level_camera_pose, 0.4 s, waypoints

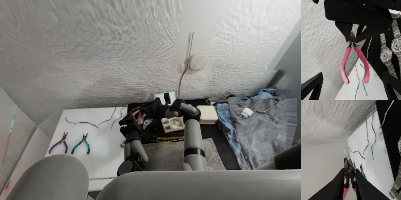R -38 532 462, -82 35 45, 30 94 -18, 15. L -69 526 382, -3 27 96, 45 86 -23, 85. Base. Camera 680, 0 72 70, 100 0 0
R491633365418535545530594482015 L483631346497527596545586477085 B500500500

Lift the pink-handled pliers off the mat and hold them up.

R491633365418535545529594482000 L482632349496528596547585477085
